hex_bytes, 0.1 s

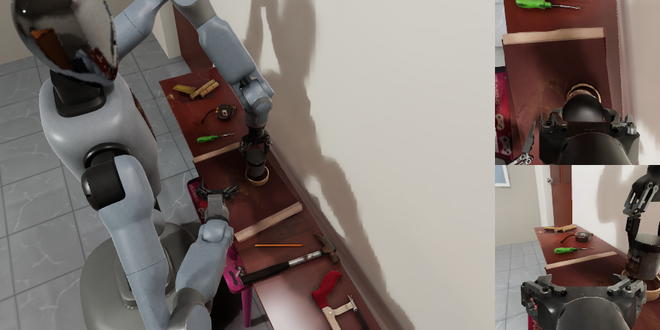R -110 1114 778, -5 35 94, 100 1 5, 103. L 24 1074 845, 0 100 0, 95 0 32, 71. Camera 1201, 0 80 60, 100 0 0

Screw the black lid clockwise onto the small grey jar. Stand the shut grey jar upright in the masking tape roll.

8008008008008008000027EF8167FC7FC80580AB5B
